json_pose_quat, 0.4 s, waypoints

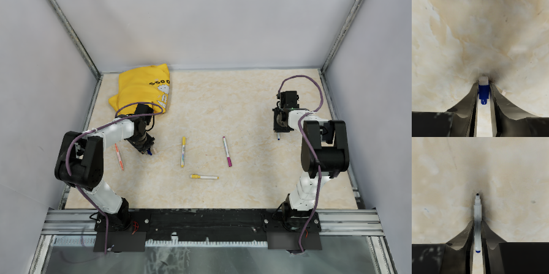R 382 -312 17, 50 -4 -86, -6 -100 1, 8. L 292 254 16, 23 25 -94, 76 -65 1, 12. Camera -186 -51 941, 50 5 -86, 1 -100 -5
{"right": {"position": [0.382, -0.312, 0.017], "rotation": [0.013, 0.965, -0.027, 0.262], "gripper": 0.008}, "left": {"position": [0.292, 0.254, 0.016], "rotation": [0.067, -0.895, -0.411, -0.160], "gripper": 0.012}}

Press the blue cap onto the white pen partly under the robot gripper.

{"right": {"position": [0.378, -0.310, 0.051], "rotation": [0.008, 0.967, -0.026, 0.253], "gripper": 0.000}, "left": {"position": [0.290, 0.255, 0.050], "rotation": [0.073, -0.894, -0.413, -0.157], "gripper": 0.000}}
